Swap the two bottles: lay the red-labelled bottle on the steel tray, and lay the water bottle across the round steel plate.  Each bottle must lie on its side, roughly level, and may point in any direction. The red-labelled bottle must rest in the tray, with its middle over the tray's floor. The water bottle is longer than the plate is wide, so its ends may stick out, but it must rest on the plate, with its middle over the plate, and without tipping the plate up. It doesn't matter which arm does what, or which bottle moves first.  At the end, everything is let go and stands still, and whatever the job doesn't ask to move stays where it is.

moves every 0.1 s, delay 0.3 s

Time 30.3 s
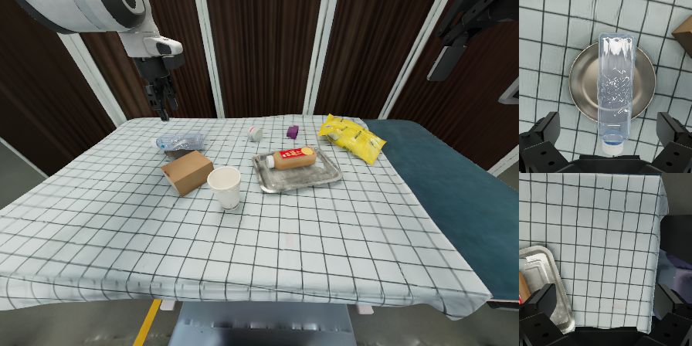C542 R559519301499600498497498400085e556433184 L425557382499600500505500400085e429441274

L504497493
L503496494
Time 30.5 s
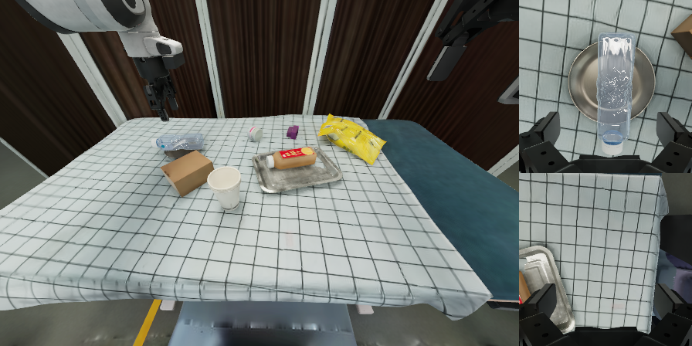C542 R559519301499600498497498400085e556433184 L425557381499600500505500400085e429441274

L502496496
L501497497
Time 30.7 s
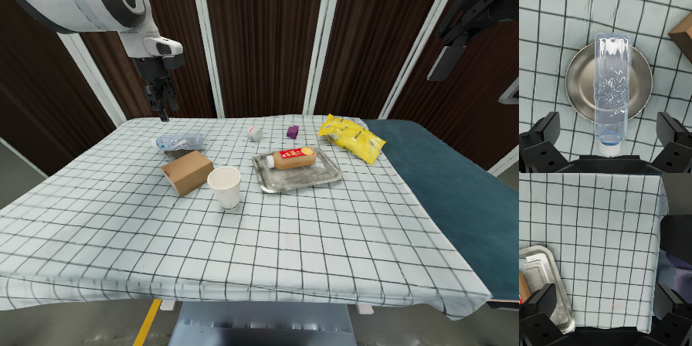C542 R559519301499600498497498400085e556433184 L426557380499600499505499400085e429441274

L500499497
L500501497
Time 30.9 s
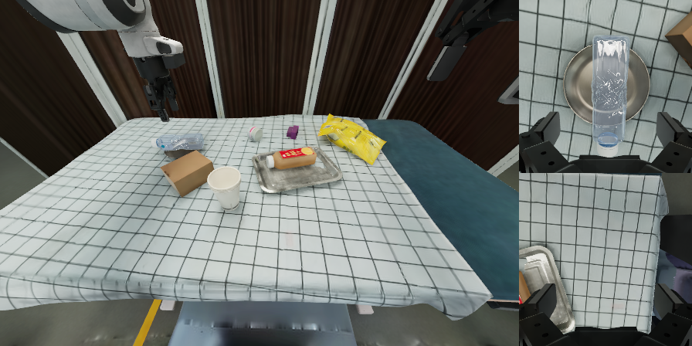C542 R559519301499600498497498400085e556433184 L426556380500600498505498400085e429441274

L500501498
hold
